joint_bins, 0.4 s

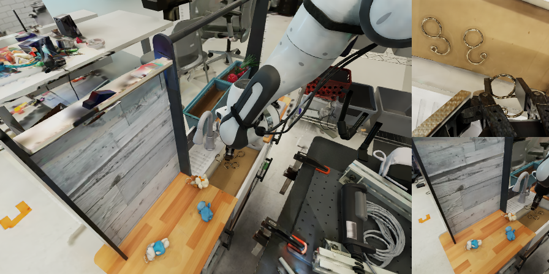R joints -5 59 -3 -105 15 168 -45, 600 -94 134, 8 0 -100, -40 91 -3, 34. Camera 346 403 800, 42 -56 -71, -80 -60 0

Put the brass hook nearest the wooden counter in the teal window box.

85 100 154 116 125 139 93 1
